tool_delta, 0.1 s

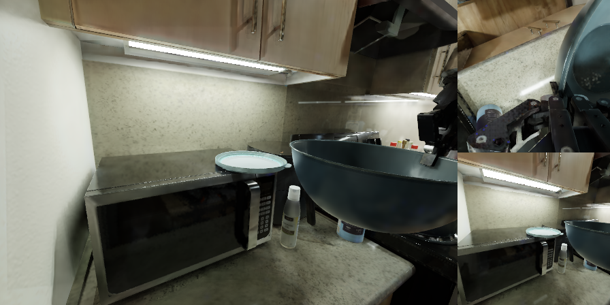R 416 83 363, -26 97 -4, -96 -26 -12, 6. Camera 440, 1 22 98, 100 -3 0

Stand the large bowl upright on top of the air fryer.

R490492480500497507494
